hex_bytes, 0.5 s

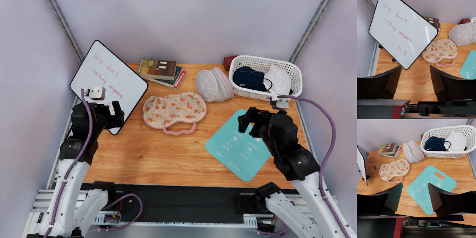R 254 690 411, -11 37 92, 97 24 2, 78. L -260 708 453, 9 41 91, 99 -10 -6, 79. Camera 955, -1 86 51, 100 1 0

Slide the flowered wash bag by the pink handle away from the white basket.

6ED7EF908AD760D506395670A769B259E5D4AE8314
